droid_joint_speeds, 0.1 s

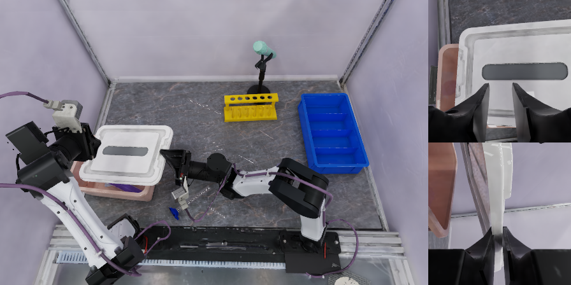R joints 63 109 54 62 -21 -88, 220 186 233, 10 99 13, -1 -13 99, 9. L joints 40 55 85 -71 37 29, 210 366 339, 85 -8 -53, -9 -100 -1, 25. Camera -154 -13 967, 50 4 -87, 3 -100 -4

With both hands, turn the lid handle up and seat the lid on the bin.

[0.05, 0.10, 0.08, 0.04, 0.01, -0.01, 1.00, 0.00, 0.00, 0.00, 0.00, 0.00, 0.00, 0.71]
